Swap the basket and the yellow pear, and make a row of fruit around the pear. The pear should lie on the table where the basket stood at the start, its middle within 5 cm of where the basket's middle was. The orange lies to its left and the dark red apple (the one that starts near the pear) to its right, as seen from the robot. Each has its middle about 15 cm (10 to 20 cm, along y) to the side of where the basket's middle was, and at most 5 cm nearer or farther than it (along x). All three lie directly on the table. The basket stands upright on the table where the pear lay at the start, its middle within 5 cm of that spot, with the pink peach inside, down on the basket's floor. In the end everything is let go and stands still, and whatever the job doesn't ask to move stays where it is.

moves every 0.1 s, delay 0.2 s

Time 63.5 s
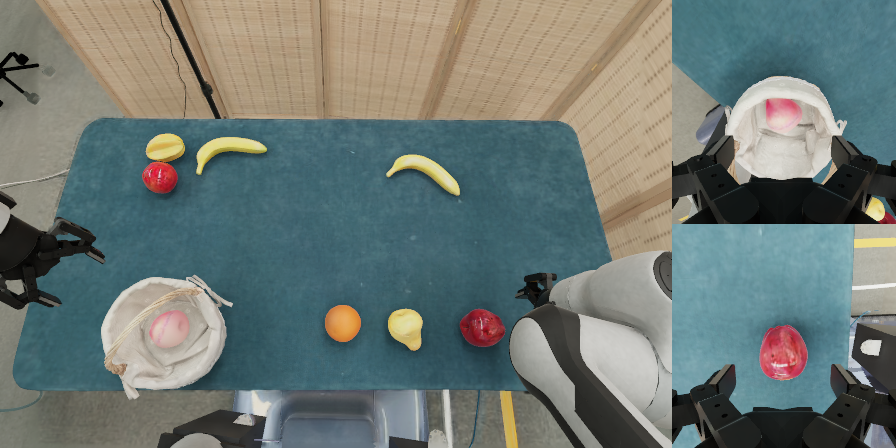C568 R590675268500600500492500400084e561549173 L394658284527594479561500579085e430548202

hold
hold
hold
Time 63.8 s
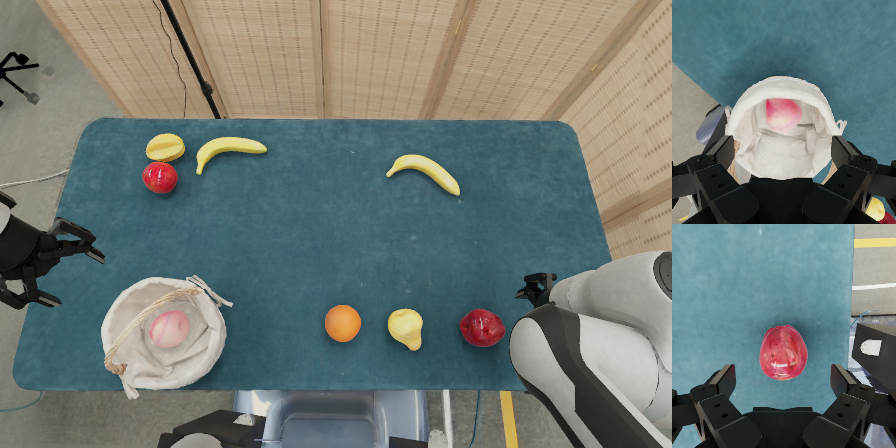C568 R590675268500600500492500400084e561549173 L394658284527594479561500579085e430548202

done
